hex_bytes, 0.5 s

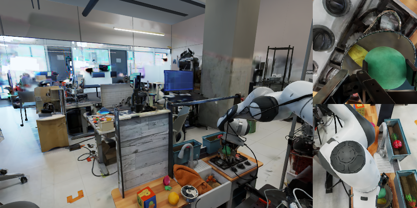R 533 602 1076, -7 96 26, -87 -18 46, 55. Camera 886, 0 22 97, 100 0 0

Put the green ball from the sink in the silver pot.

8C17A295380681A7F2D52
